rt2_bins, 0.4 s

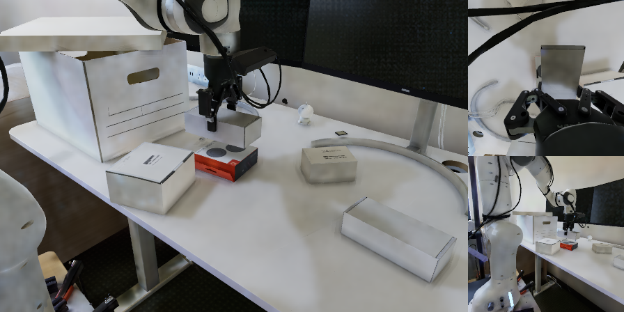R 518 95 119, 0 0 -100, -97 -26 0, 77. Camera -13 -528 472, 59 65 -48, 74 -67 0

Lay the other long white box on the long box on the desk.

0 128 126 128 128 128 128 32
